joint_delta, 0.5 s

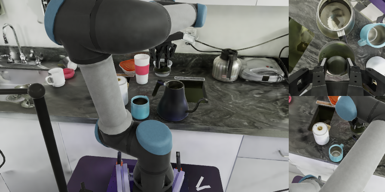R joints -200 -104 111 -97 -90 125, 406 -7 218, 0 0 -100, -57 82 0, 35. Camera -526 -22 635, 84 9 -54, 10 -99 0

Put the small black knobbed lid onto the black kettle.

R473476518505500474465
